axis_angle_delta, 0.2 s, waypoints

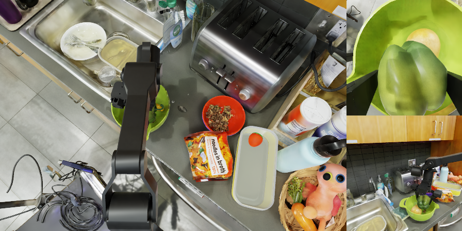R 309 279 111, -6 24 -97, 91 41 5, 74. Camera 173 35 742, 26 23 -94, 61 -79 -2

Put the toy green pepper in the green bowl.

position: -0.2 0.0 -1.3; rotation: -0.12 0.88 -0.47 1.0; gripper: 6.8
